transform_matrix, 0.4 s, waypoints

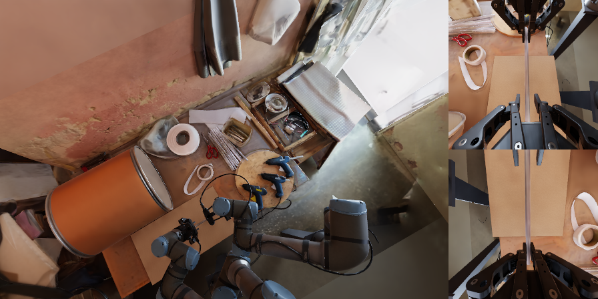R 385 173 139, 0 0 -100, 98 19 0, 11. L 351 345 142, 8 -42 -90, -98 -20 0, 35. Camera 345 183 1400, 27 -10 -96, -34 -94 0
right matrix: -0.193 0.981 -0.005 0.385 0.981 0.193 0.002 0.173 0.003 -0.004 -1.000 0.139; gripper: 0.011
left matrix: 0.181 -0.980 0.085 0.351 -0.886 -0.200 -0.418 0.345 0.427 0.001 -0.904 0.142; gripper: 0.035

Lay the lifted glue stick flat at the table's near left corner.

right matrix: -0.192 0.981 -0.004 0.385 0.981 0.192 0.003 0.173 0.004 -0.004 -1.000 0.139; gripper: 0.000
left matrix: 0.176 -0.981 0.082 0.352 -0.888 -0.194 -0.418 0.343 0.426 0.000 -0.905 0.137; gripper: 0.000
